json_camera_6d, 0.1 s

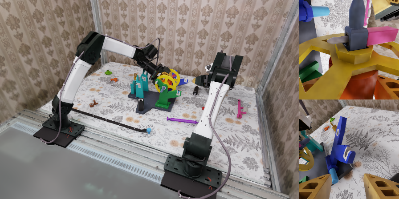R 268 -103 1019, -77 -10 63, 63 5 78, 39. L 95 -100 955, 78 62 -3, 49 -65 -58, 51. Camera 598, 0 -82 -58
{"right": {"position": [0.268, -0.103, 1.019], "rotation": [0.112, -0.993, -0.021, 0.627, 0.055, 0.777], "gripper": 0.039}, "left": {"position": [0.095, -0.100, 0.955], "rotation": [0.379, -0.434, 0.817, 0.493, -0.653, -0.575], "gripper": 0.051}}

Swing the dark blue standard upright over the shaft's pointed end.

{"right": {"position": [0.259, -0.098, 1.034], "rotation": [0.131, -0.991, 0.001, 0.599, 0.081, 0.797], "gripper": 0.039}, "left": {"position": [0.095, -0.100, 0.952], "rotation": [0.381, -0.433, 0.817, 0.492, -0.653, -0.576], "gripper": 0.041}}
